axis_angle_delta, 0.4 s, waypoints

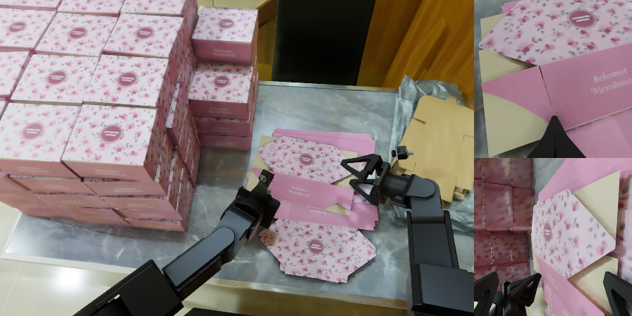R 517 -187 67, 41 83 -39, -5 -40 -91, 99. L 455 11 26, 70 -32 -64, -41 -91 0, 0. Camera 132 -3 834, 46 12 -88, 14 -99 -6

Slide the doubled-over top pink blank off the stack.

right position: -4.7 -2.0 -0.2; rotation: 0.28 0.74 -0.61 3.3
left position: -1.5 -1.2 0.0; rotation: 0.48 0.14 -0.87 0.7
